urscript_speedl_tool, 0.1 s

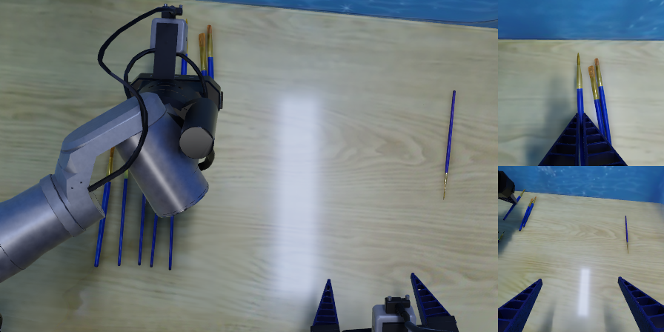R 153 848 -16, -5 57 82, 100 -1 7, 103. L -95 927 271, 2 82 57, 100 1 -4, 7. Camera 971, 0 99 15, 100 0 0

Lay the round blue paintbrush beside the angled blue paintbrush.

speedl(in_tool([0.000, 0.000, 0.000, 0.00, 0.00, 0.00]), a=5) # right
rq_move(0) # right
speedl(in_tool([-0.082, -0.094, -0.097, 0.03, -0.03, -0.01]), a=5) # left
rq_move(255) # left
